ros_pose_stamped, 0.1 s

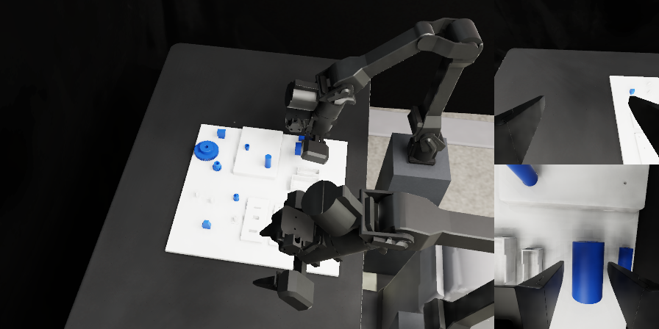R 290 -208 34, 24 0 -97, 1 -100 0, 45. L 352 249 284, 78 -1 -63, 0 -100 2, 86. Camera 321 694 1096, 8 -61 -79, -99 -13 0
right_pose: {position: {x: 0.2895, y: -0.2081, z: 0.0345}, orientation: {x: 0.992, y: 0.005, z: 0.123, w: 0.001}}
right_gripper: {position: 0.0450}
left_pose: {position: {x: 0.3516, y: 0.2491, z: 0.2840}, orientation: {x: 0.902, y: 0.006, z: 0.432, w: 0.008}}
left_gripper: {position: 0.0860}

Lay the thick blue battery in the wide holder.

right_pose: {position: {x: 0.2889, y: -0.2082, z: 0.0336}, orientation: {x: 0.993, y: 0.005, z: 0.121, w: 0.001}}
right_gripper: {position: 0.0325}
